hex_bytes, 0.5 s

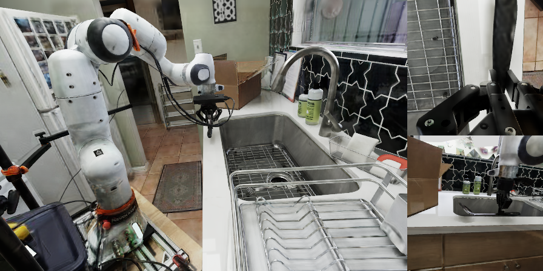R -16 408 940, -2 100 -6, -100 -2 8, 16. Camera 707, -5 44 90, 99 12 0

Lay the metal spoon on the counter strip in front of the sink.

7FC7F985D7F97F980E9A9
